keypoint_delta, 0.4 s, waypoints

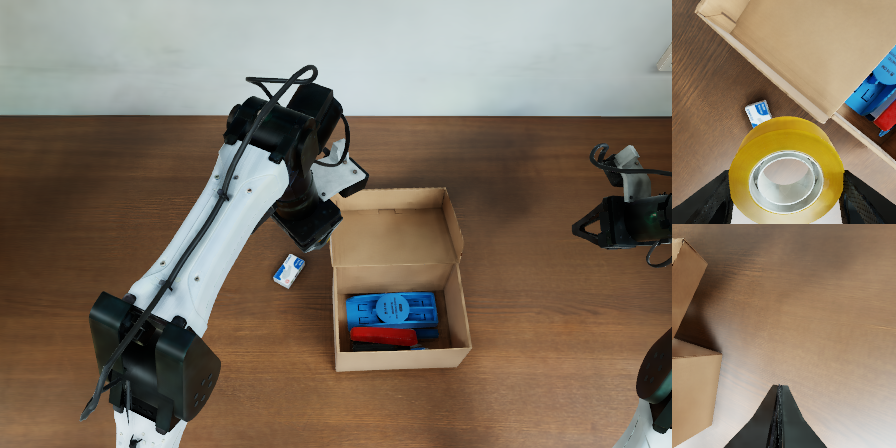R 376 724 398, -48 82 32, 88 43 21, 1. L -30 689 376, 12 99 8, 66 -2 -75, 54. Camera 868, 1 87 49, 100 -2 0

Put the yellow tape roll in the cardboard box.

R500499501496499498504503500 L614489433470497583502496483
